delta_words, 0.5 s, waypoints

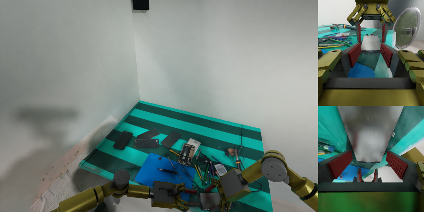R 232 761 317, -48 87 -1, 4 1 -100, 76. L 163 745 319, 96 27 2, 2 0 -100, 45. Base. Camera 776, 0 58 81, 100 0 0

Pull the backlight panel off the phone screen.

R left 10 down 2 near 1 cw 1 open 1 L right 7 down 5 ccw 1 tipleft 1 open 1 B500500500
